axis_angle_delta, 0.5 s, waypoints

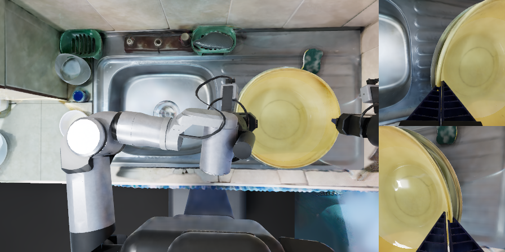R 323 -393 258, 24 21 -95, 0 -98 -22, 5. L 329 -108 258, 25 -27 -93, 0 -96 28, 3. Camera 297 -7 1033, 1 7 -100, 0 -100 -7

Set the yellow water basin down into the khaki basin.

right position: 0.4 -0.2 -0.9; rotation: -0.50 -0.79 -0.35 1.8; gripper: 0.0
left position: 0.2 -0.1 -0.8; rotation: -0.61 -0.79 0.00 0.9; gripper: 0.0
